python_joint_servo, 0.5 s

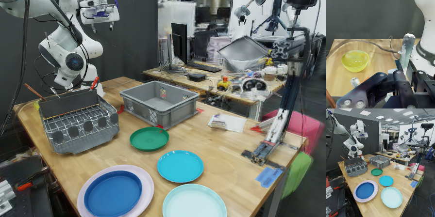R joints 34 32 17 -109 116 142 28, 405 637 269, 1 94 -33, 100 1 5, 14. Camera 238 -531 540, 50 75 -43, 81 -58 -5
arm.servo_j([0.595, 0.556, 0.299, -1.901, 2.025, 2.475, 0.489])
arm.gripper.move(0.014)

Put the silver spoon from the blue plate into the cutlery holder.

arm.servo_j([0.595, 0.658, 0.280, -1.886, 2.067, 2.424, 0.381])
arm.gripper.move(0.000)
